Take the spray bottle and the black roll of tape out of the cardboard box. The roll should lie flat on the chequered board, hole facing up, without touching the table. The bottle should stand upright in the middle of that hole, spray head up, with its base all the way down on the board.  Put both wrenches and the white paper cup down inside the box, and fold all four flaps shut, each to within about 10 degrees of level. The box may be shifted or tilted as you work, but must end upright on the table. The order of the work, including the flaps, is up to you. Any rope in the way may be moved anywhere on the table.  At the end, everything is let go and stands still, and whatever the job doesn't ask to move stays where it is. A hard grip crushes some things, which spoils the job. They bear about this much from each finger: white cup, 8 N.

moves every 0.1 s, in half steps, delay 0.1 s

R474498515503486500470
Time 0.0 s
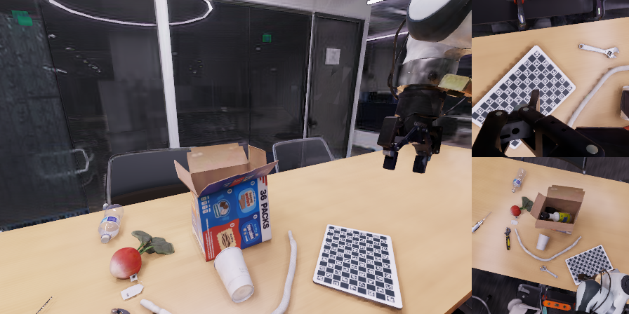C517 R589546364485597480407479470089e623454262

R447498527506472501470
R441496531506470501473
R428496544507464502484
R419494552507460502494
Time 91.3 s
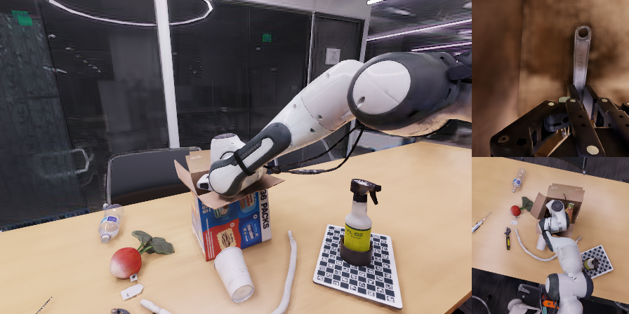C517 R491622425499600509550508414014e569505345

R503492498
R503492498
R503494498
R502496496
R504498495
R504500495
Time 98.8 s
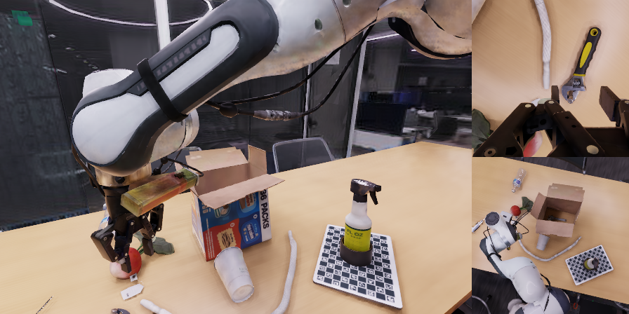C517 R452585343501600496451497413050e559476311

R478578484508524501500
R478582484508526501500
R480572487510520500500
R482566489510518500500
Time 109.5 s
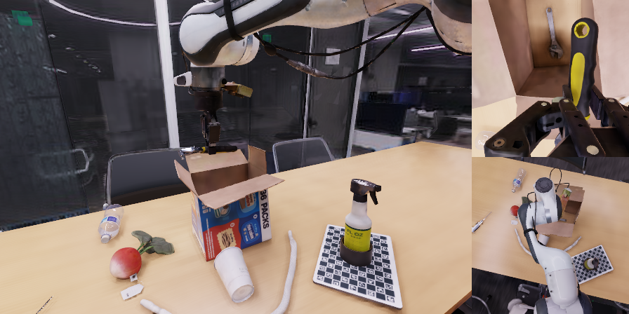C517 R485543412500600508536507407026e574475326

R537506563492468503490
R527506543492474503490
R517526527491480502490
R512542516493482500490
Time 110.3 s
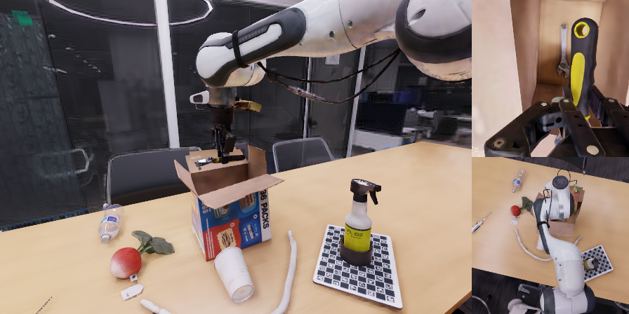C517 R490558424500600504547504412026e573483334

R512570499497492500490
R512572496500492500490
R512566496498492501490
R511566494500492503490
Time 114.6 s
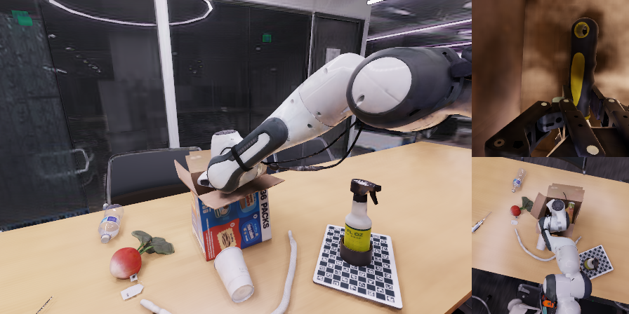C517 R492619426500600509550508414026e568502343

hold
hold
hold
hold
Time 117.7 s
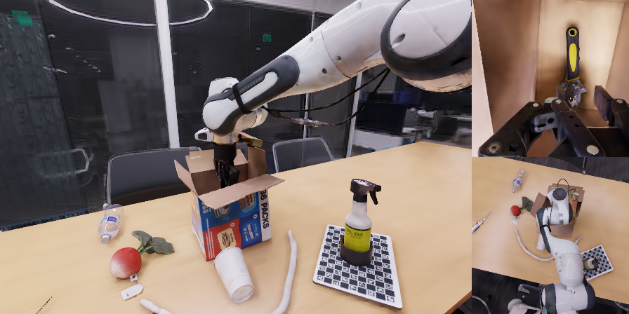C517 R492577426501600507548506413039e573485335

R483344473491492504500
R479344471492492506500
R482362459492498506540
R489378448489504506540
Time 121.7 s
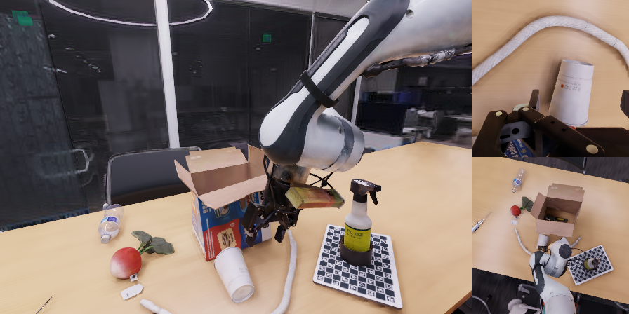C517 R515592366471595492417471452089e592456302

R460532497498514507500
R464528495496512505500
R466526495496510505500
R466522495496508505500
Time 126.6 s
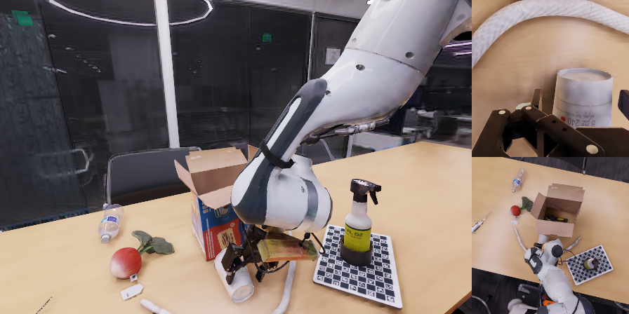C517 R504618365468595494413468462075e578469321

R485512496500500503495
R488514497
R488514497
R489512496
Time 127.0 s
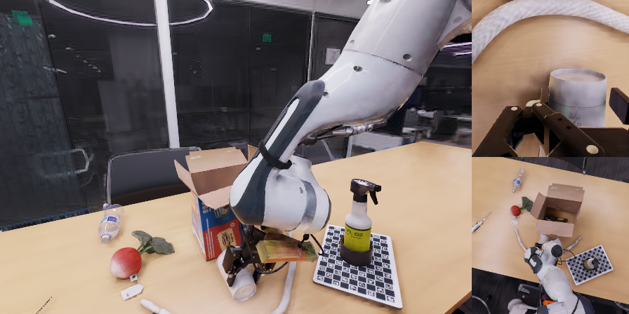C517 R503619364467594494413468462070e578470322

R492508499
R496502501
hold
R501496502
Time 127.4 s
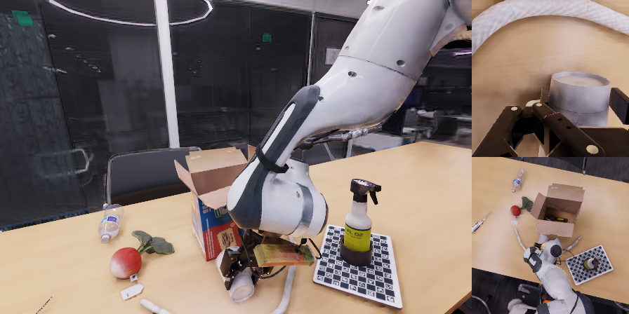C517 R501620364467594494414467462070e577471323

R503496500
R503498500
R503498500
hold
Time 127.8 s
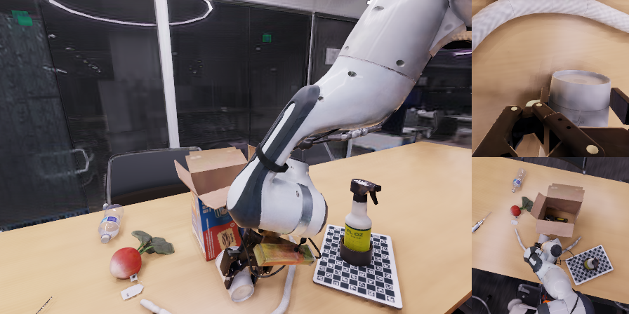C517 R501620365467594494414467462070e577471323

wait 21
R499498506
R494502515
R489506523
R484510529
R482512526
R481518522
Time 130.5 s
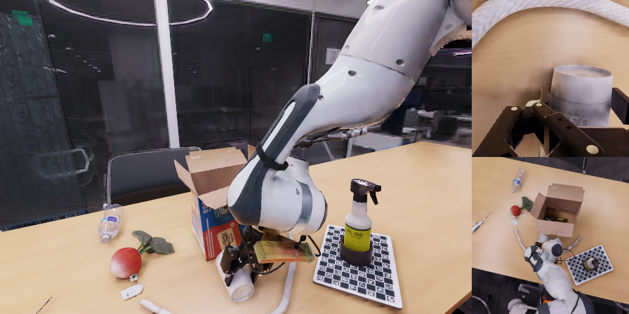C517 R501619367466594494414467462070e577471323

R479524516
R478528514
R478530514
R478532517
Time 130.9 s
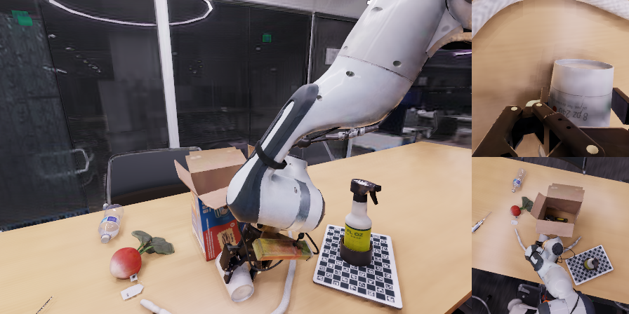C517 R501619368466594494414466462070e577472324

R478532517
R479530518
R480528517
R480524517
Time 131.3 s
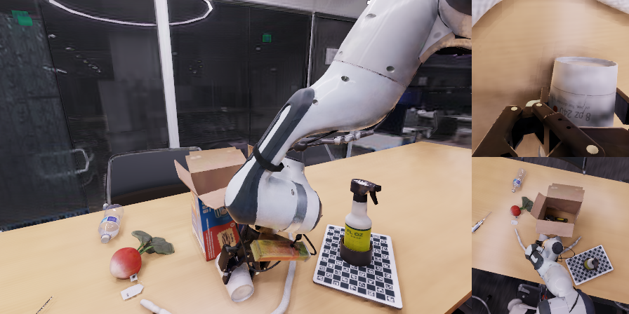C517 R500621369466594494414466462070e576473325

R480524517
R479524516
R479524516
R479526516
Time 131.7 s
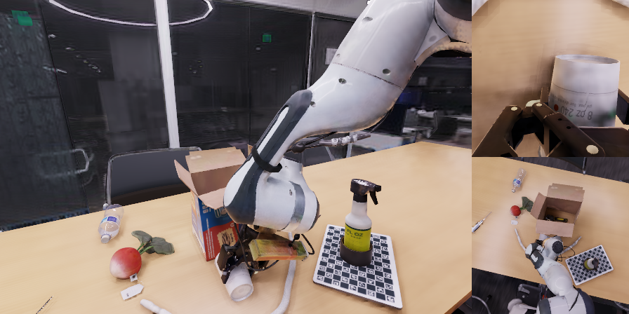C517 R499621370466594494414466462070e576474326

R480528517
R482528513
R484530512
R484530509
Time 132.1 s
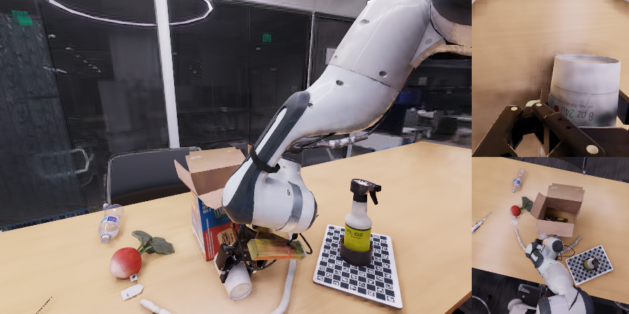C517 R498622371466594494414466462070e575475326

R484530509
R500500500500500500500
R500500500
hold
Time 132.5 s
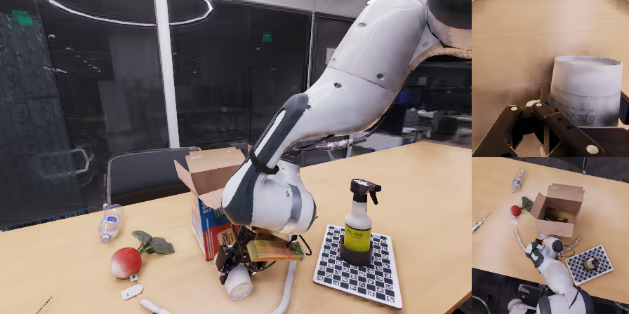C517 R498622371466594493414466462070e575475327

hold
hold
hold
hold
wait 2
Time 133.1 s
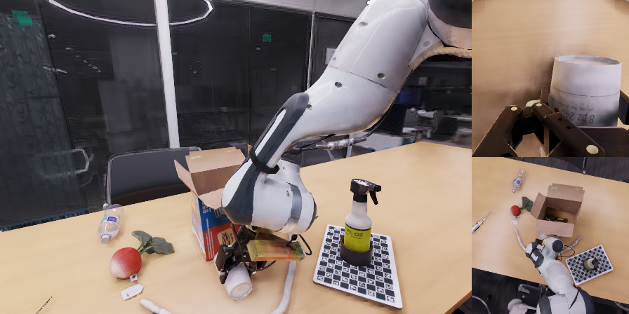C517 R498622370466594493414466462070e575475327

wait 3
R498502504
R498504504
R496504505
R495506506
R495508506
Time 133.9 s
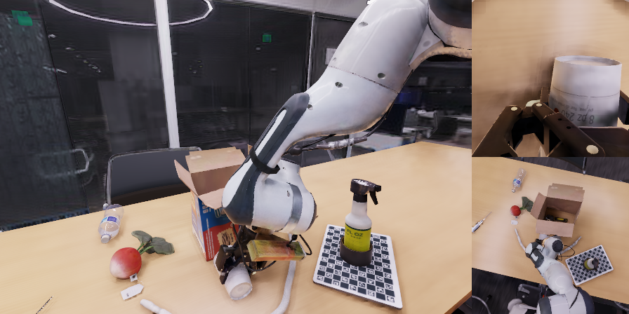C517 R498622370466594493414466461070e575475326

R494508509
R493510510
R493510510
R492510509
R492512509
R492514509
R500500500500500500500
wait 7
R502488496
R504474492
R515452464
R528432434
R528440437
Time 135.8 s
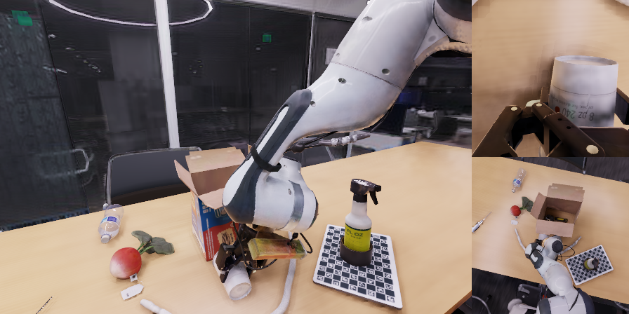C517 R499619368466594494415466460070e577472324

R523456453
R517474475
R509488488497506500500
R504496495496506501500
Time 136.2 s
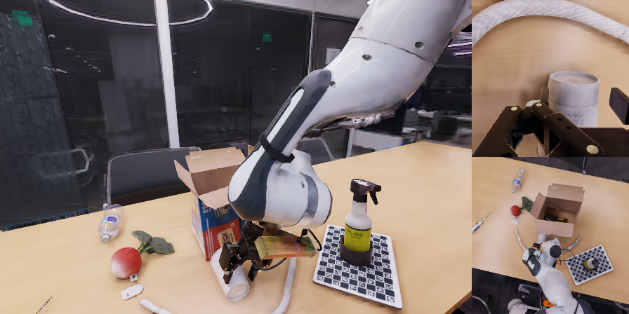C517 R501613363467594494415467458070e580467319

R500498497496506501500
R499496498
R496496498
R496496498
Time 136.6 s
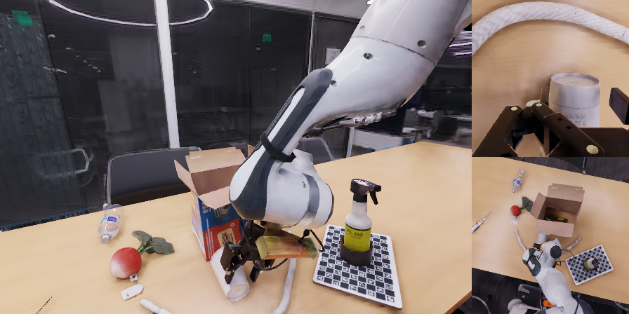C517 R502613362466594494414467461070e580467318

R497496500
R497498500
hold
hold
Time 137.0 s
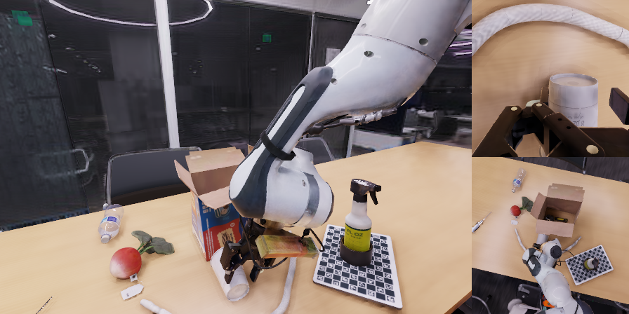C517 R502613362466594493414466461070e580467318

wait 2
R491522504504502495500
R483542508506506491500
R478552514509508486500
R471560521512510483500
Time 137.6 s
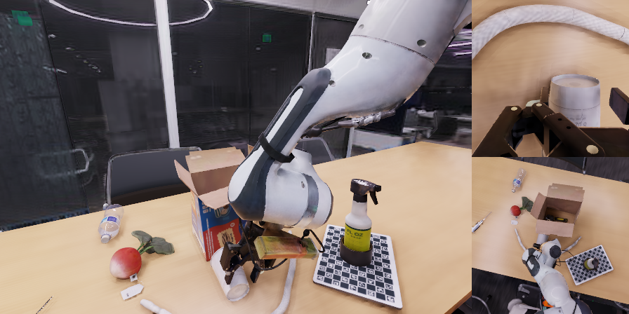C517 R501615362470595495412470464070e575468316

R472550533516514481500
R475538543514520479500
R480528537510530483500
R487522527504540485500
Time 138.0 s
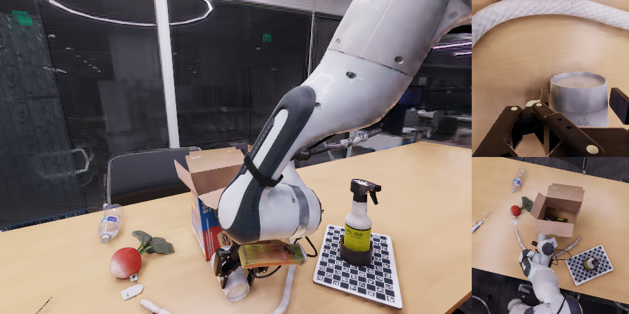C517 R499618365478597502406479472070e569470312

R495520514498546487500
R500522510495548486500
R502522509495548486500
R503522508495550486500
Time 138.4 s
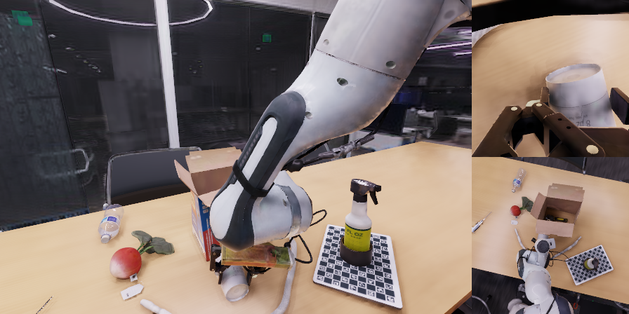C517 R498618366484599504401484501070e563471306

R503524508495550486500
R506524508494550485500
R508524507492550486500
R508524507493550488500
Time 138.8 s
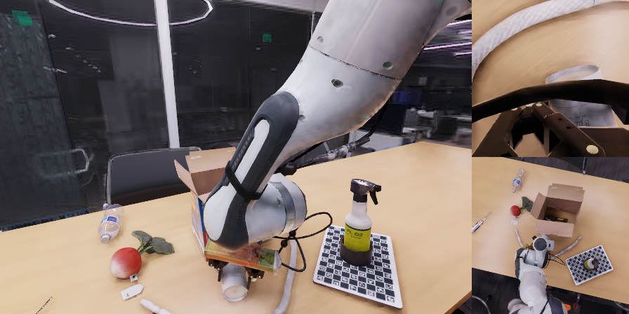C517 R499618365488599502404488525070e561471303

R512524503490548490500
R514524499490548493500
R518524497486550495500
R518522494484550499500
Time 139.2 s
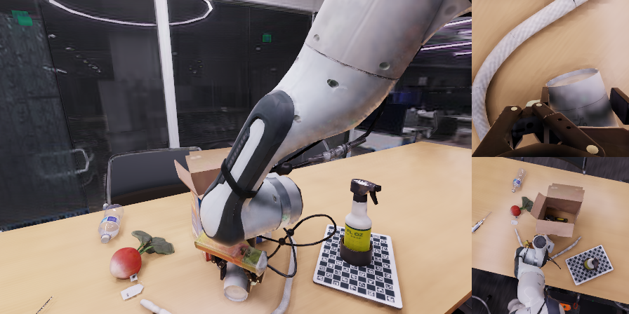C517 R500618364491600499413493549070e560472302

R517520492486548501500
R517518490486546501500
R517518492488536501500
R520516490488536501500
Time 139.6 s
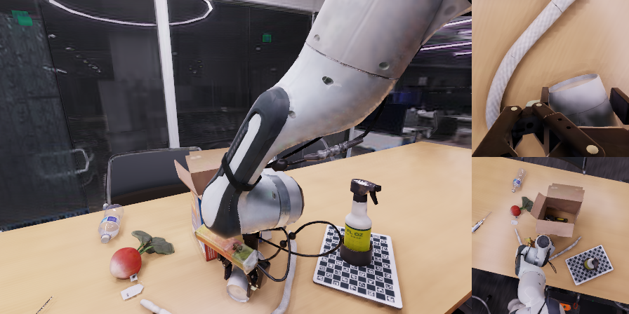C517 R501618363488599494427495569070e560472302

R523514488487538500500
R524514489487534500500
R523512491492522499500
R519510496494512499500
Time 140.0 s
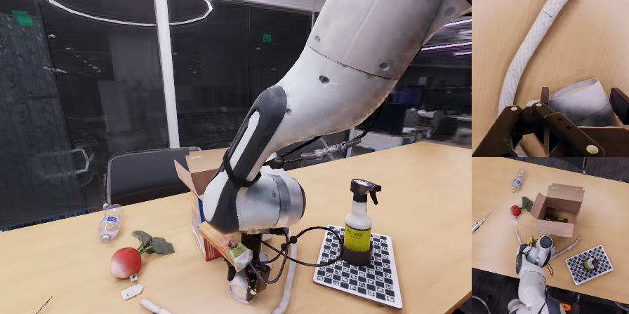C517 R502619361486599491440499580070e560472302

R515508496
R515506496
R513506498
R513506498
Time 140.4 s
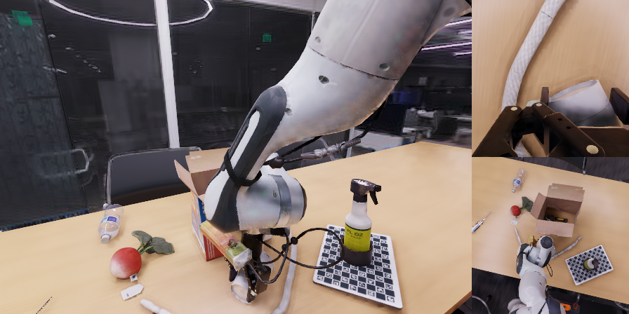C517 R503620361486599490442500581070e560472302

R512506496
R508504497
R502502496
hold
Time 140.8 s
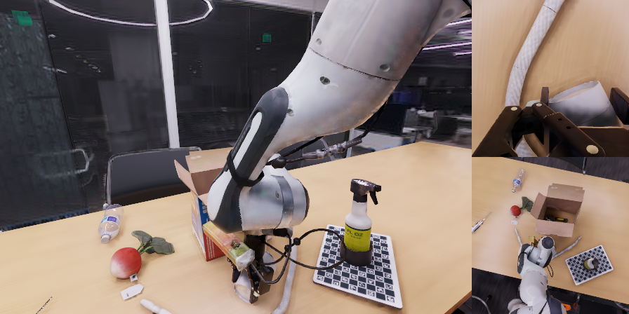C517 R505620361486598489442501582070e561472303

hold
hold
hold
R502500503
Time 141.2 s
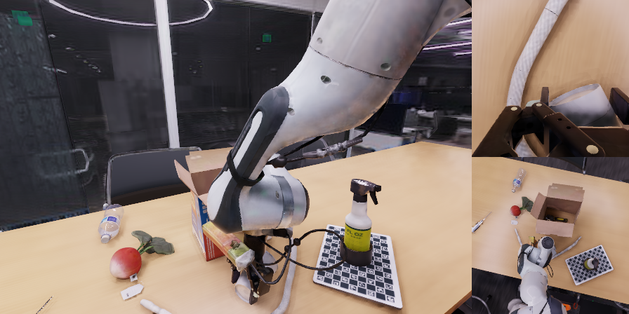C517 R504620361486598489442501582070e561472303

R502502503
R502502503
R502500503
R501500504
R501500504
R501500504
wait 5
R505500504501486502500
R509500508501472502500
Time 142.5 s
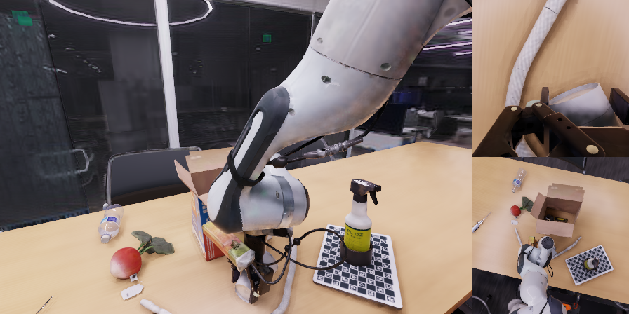C517 R504620361486598490441500580070e561471303

R511500512502462503500
R511498512501458502500
R510496510501456502500
R509496508500456503500
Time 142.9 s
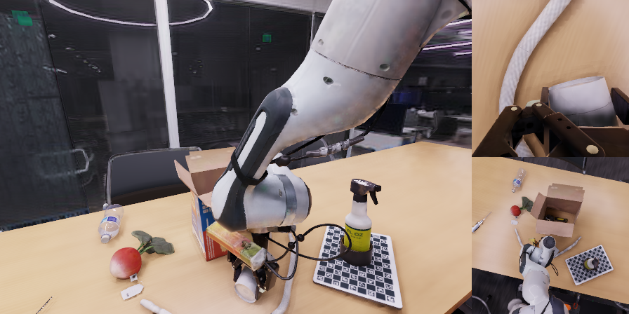C517 R507620364488599490426498567070e562471305

R501496502498468504500
R498496497497482502500
R494496495496492501500
R491498492496496501500
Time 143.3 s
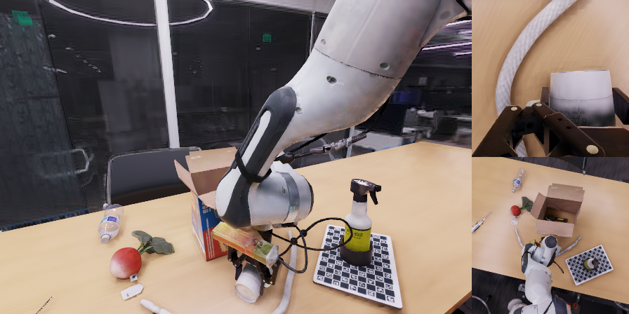C517 R508620365488599489418496557070e563471306

R493498490
R494498492
R495498494
R496498498
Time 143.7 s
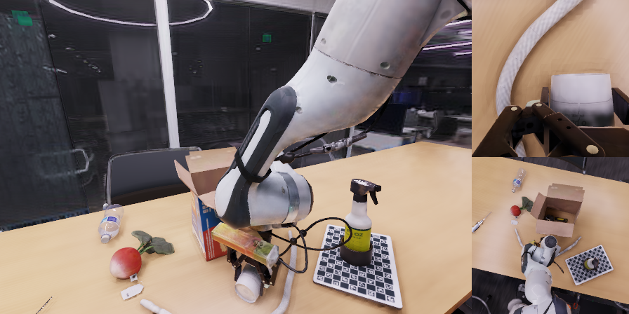C517 R508620364488599488417497556070e563471306

R496498501
hold
hold
hold
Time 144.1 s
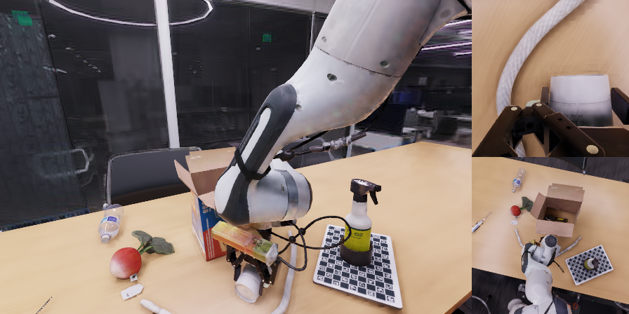C517 R508619364488598487417497556070e563471307

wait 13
R506504508
R510506517
R515506524
R517508530
R512508526
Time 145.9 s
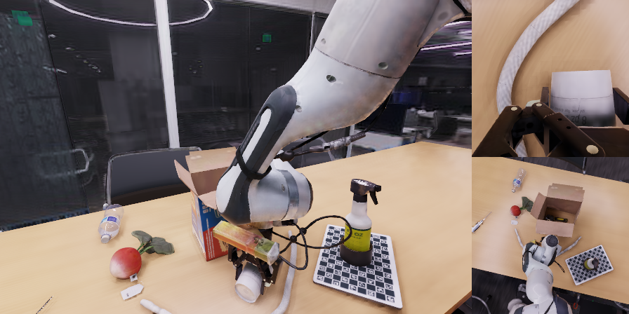C517 R509620366488598487417497556070e563472307

R507510520
R502508513
R500508510
R499508508
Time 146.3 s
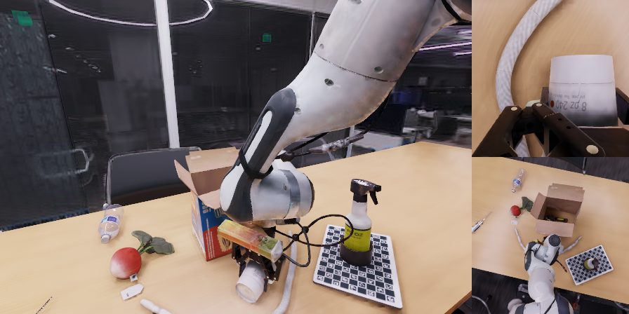C517 R511621368488599487417497556070e563472309

R499506508
R500506510
R500506510
R501508512
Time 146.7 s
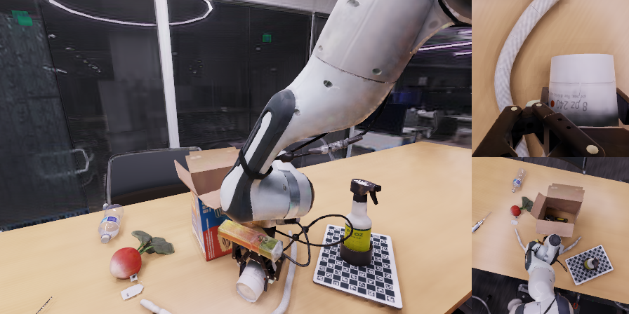C517 R511622369488599488417497556070e563473309

R501508512
R502512509
R502512509
R502512509
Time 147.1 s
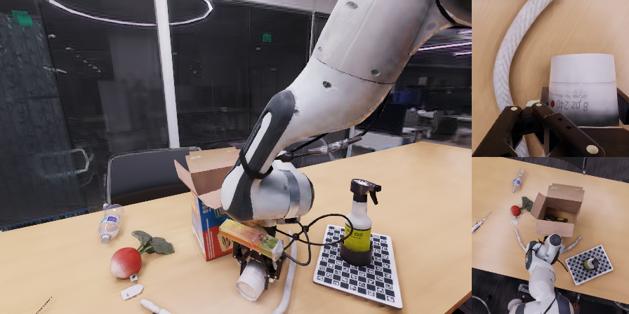C517 R512622370488599488417497556070e563473310

R503512510
R504512512
R504512512
R503512510
